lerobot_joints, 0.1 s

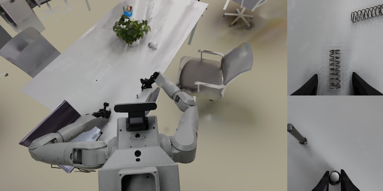R joints -55 -24 72 49 -19 5 67, 683 -49 60, -13 69 -72, 98 18 0, 15. L joints 21 70 -65 -109 73 21 -21, 463 297 19, 53 -21 -82, -37 -93 0, 46. Camera -122 -24 1362, 48 -2 -88, -7 -100 -2
{"right_j1.pos": -54.5, "right_j2.pos": -24.5, "right_j3.pos": 71.9, "right_j4.pos": 48.6, "right_j5.pos": -19.4, "right_j6.pos": 4.5, "right_j7.pos": 67.1, "right_grip.pos": 17, "left_j1.pos": 21.2, "left_j2.pos": 69.7, "left_j3.pos": -65.3, "left_j4.pos": -108.6, "left_j5.pos": 72.9, "left_j6.pos": 21.5, "left_j7.pos": -20.9, "left_grip.pos": 51}

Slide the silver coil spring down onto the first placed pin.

{"right_j1.pos": -54.5, "right_j2.pos": -23.9, "right_j3.pos": 72.2, "right_j4.pos": 47.5, "right_j5.pos": -19.2, "right_j6.pos": 5.0, "right_j7.pos": 67.0, "right_grip.pos": 9, "left_j1.pos": 21.2, "left_j2.pos": 69.6, "left_j3.pos": -65.3, "left_j4.pos": -108.5, "left_j5.pos": 72.8, "left_j6.pos": 21.5, "left_j7.pos": -20.9, "left_grip.pos": 52}
